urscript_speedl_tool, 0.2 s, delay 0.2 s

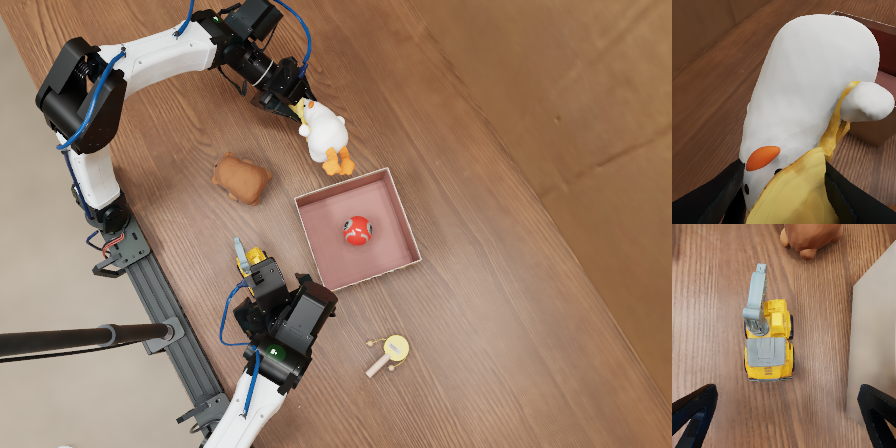R -103 1005 41, -23 84 50, 90 -1 44, 92. L -48 996 372, 72 51 -47, -57 3 -82, 40. Camera 1129, 1 99 16, 100 -1 0

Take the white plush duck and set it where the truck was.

speedl(in_tool([-0.001, -0.015, 0.011, 0.02, 0.00, -0.03]), a=5) # right
rq_move(0) # right
speedl(in_tool([-0.136, -0.065, 0.004, 0.10, -0.04, -0.17]), a=5) # left
rq_move(255) # left
